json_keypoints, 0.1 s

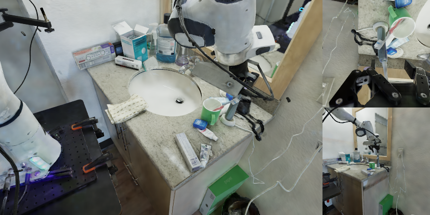R 654 -216 220, 49 12 -86, -23 97 0, 64. Camera 196 -518 590, 36 62 -70, 86 -50 1
{"arm": {"points": [594.8, -230.4, 323.5, 663.6, -257.3, 219.9, 644.0, -175.2, 219.9]}}

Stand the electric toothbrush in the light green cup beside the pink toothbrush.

{"arm": {"points": [613.2, -231.6, 299.6, 681.4, -258.0, 195.5, 661.8, -175.7, 196.2]}}
